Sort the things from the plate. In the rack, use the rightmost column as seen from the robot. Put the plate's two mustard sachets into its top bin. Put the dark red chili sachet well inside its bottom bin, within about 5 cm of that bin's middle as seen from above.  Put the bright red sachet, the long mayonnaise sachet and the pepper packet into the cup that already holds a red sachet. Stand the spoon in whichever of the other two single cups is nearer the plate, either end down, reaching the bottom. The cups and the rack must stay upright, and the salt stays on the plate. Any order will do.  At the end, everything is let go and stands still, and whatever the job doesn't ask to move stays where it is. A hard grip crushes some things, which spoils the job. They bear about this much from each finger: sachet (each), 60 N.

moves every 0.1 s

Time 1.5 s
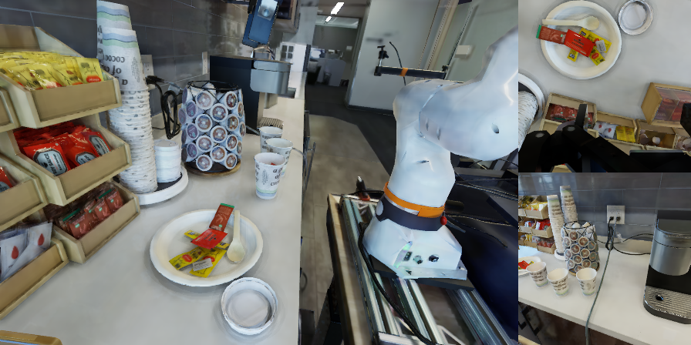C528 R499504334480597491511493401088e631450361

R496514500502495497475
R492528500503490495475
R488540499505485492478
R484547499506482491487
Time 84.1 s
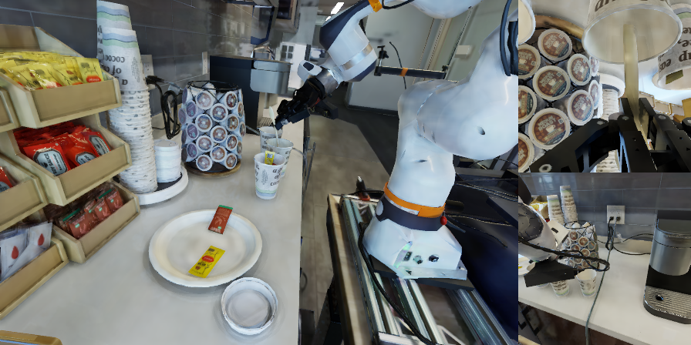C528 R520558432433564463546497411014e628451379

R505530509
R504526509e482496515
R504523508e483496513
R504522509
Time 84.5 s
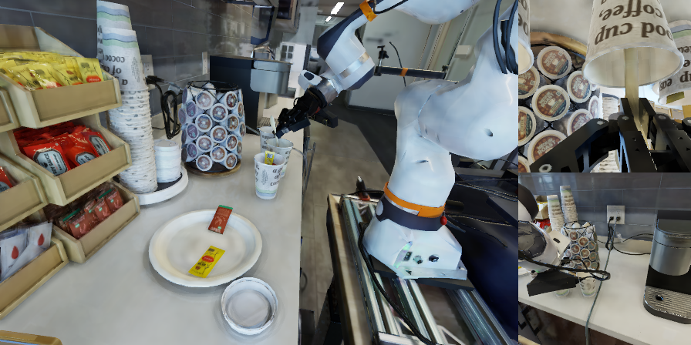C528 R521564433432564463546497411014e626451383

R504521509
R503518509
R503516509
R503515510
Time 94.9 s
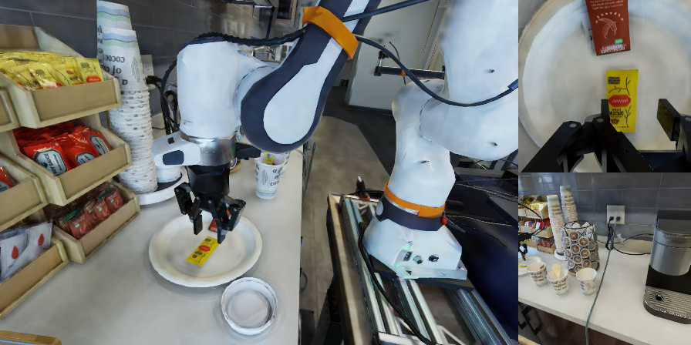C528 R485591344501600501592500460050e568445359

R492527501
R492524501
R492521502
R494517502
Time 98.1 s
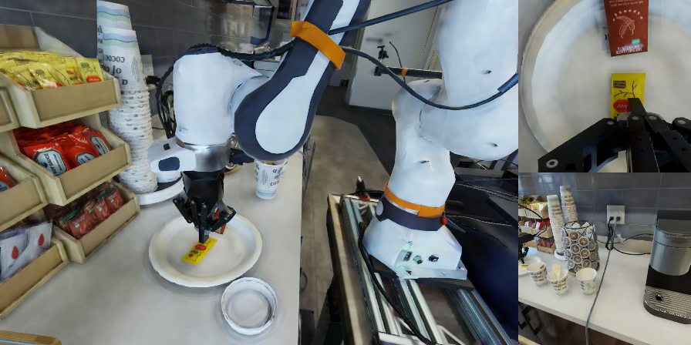C528 R481592346499600501592501462000e564446359

R505473497
R506482497
R507487496
R507488496
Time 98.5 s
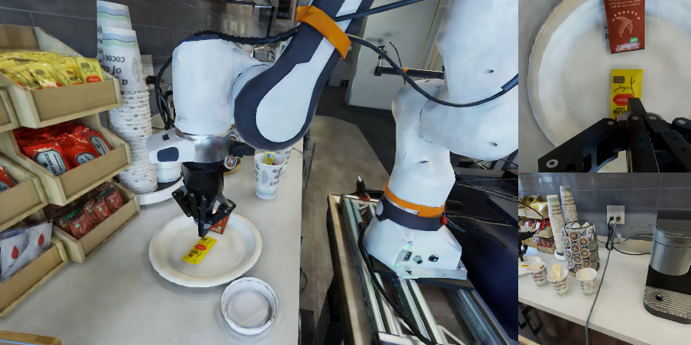C528 R482589345499600501592501462000e567445359

R505489497
R503490498
R502494500
R502498501
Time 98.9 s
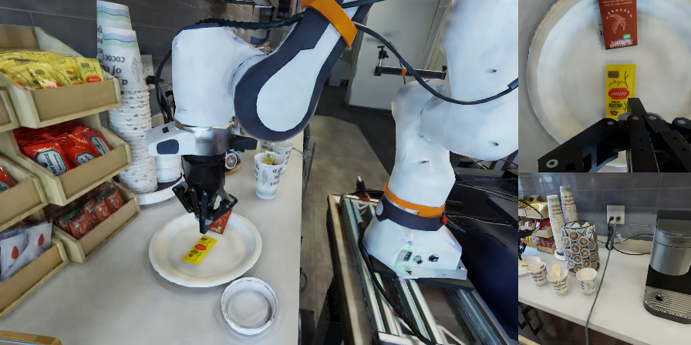C528 R482586345500600500592500461000e570444359

R502502501
R502503501
R500503500
R499502500
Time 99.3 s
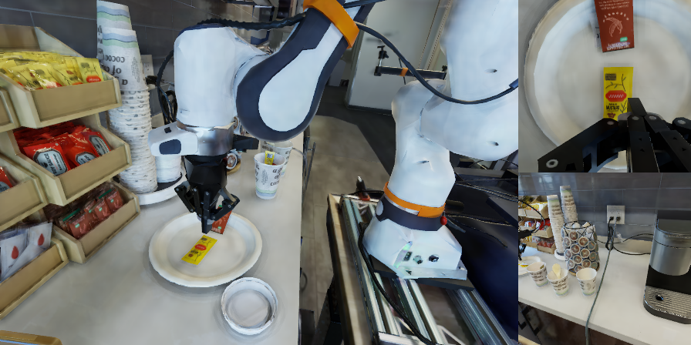C528 R483586345500600500592500461000e571444359

R498501499
R498501499
R498501499
R498501500
R498501500
R495503501499499499540
R492505501499499498540
R491511502499499497540
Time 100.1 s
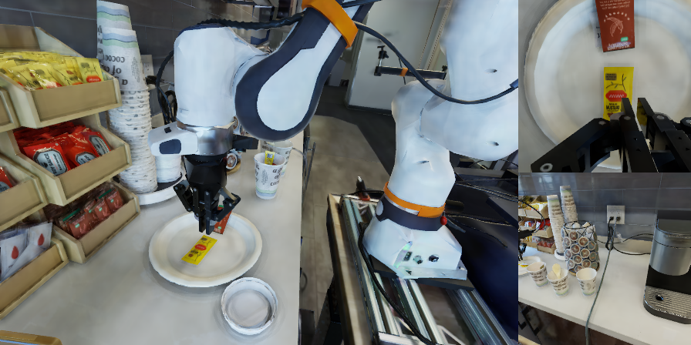C528 R483586345500600499592499462016e570444359

R490516502499499497534
R491522501499499497525
R492525500499499498516
R492521500499500499508
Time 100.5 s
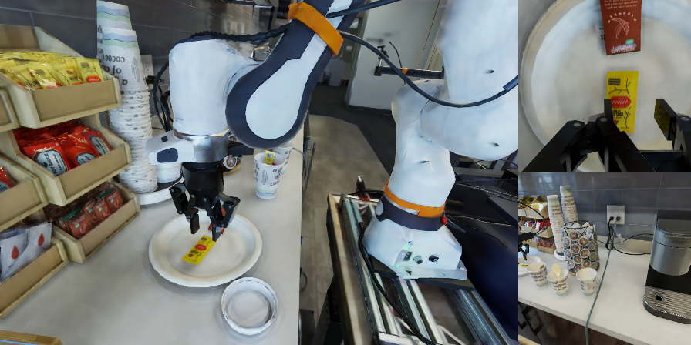C528 R483591346503600499593497463046e566445359

R492520499
R492517499
R492515499
R493511500
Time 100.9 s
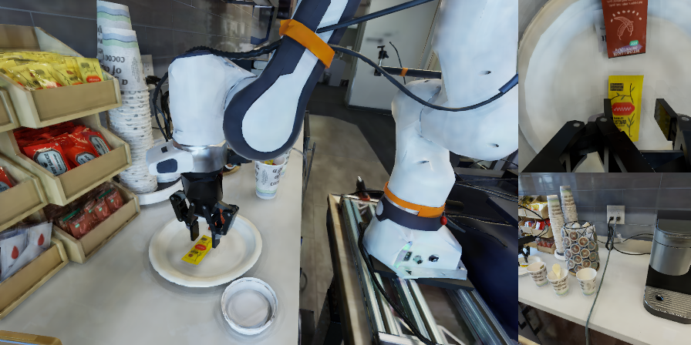C528 R482595346503600498593496463046e562447359

R493511500
R493512500
R495511499
R498511500
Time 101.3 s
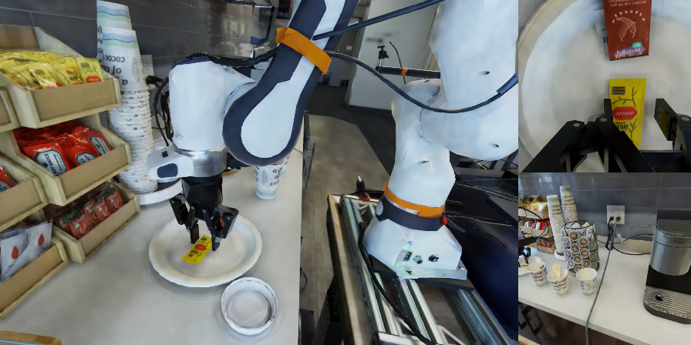C528 R482597346503600498593496463046e560448359

R498509499
R497507499
R497505499
R497504499
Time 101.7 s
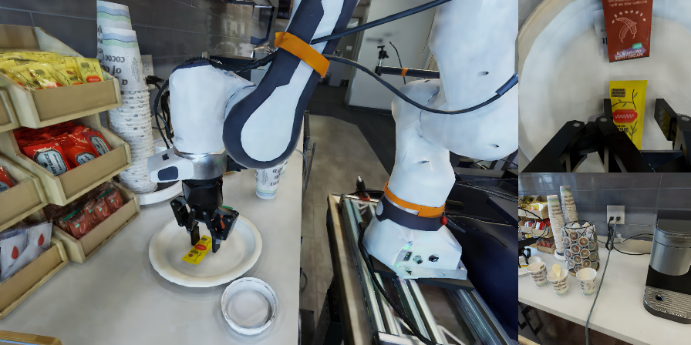C528 R482598346503600498593496463046e559448359

R497504499
R497504499
R497504500
R498503500
R498502500
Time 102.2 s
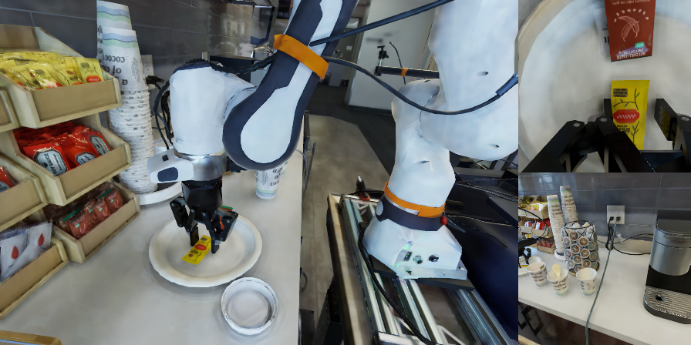C528 R482598346503600498593497463046e559448359

R498502500
R499502500
hold
hold
